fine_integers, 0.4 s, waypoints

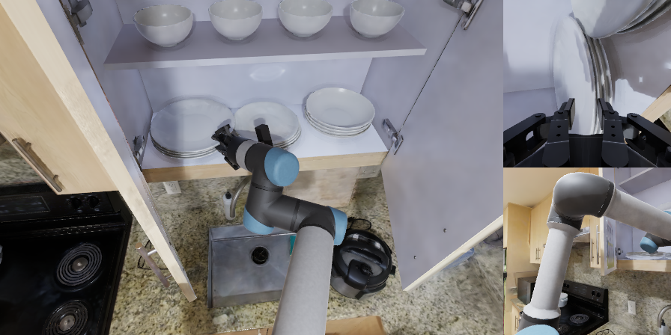R 734 79 879, 72 56 -42, -33 -26 -91, 28. Camera 153 -6 1432, 66 -1 -75, -2 -100 0
73424,7875,87899,-18430,9054,-5763,2823

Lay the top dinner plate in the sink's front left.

74395,8767,87446,-18456,9029,-5732,2835
